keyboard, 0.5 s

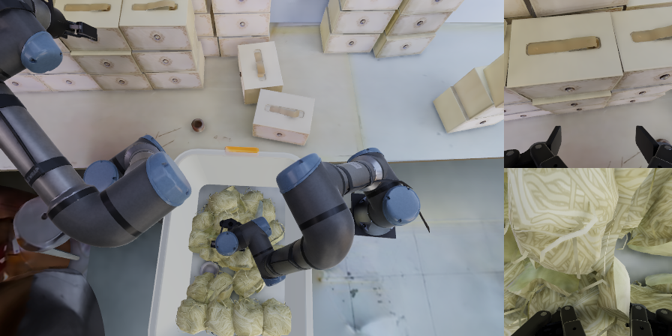R -86 1262 49, -4 100 0, 99 4 -13, 49. L -491 676 620, 5 88 46, 99 0 -11, 87. Camera 1087, 1 95 31, 100 -1 0

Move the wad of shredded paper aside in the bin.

R> d4 f2 w3 x39
